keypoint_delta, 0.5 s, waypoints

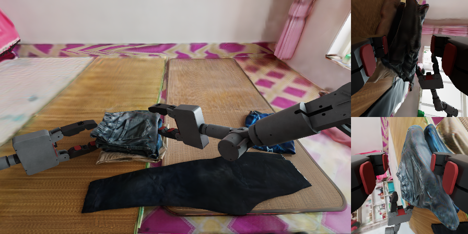R -92 543 650, -68 37 63, 28 93 -25, 106. L -403 595 595, 76 17 63, 14 -99 10, 106. Base. Head 0 39. Camera 706, 0 63 78, 100 0 0

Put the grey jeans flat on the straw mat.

R446500500501500501501500501 L499501501500501500499501500 B500500500 E500500
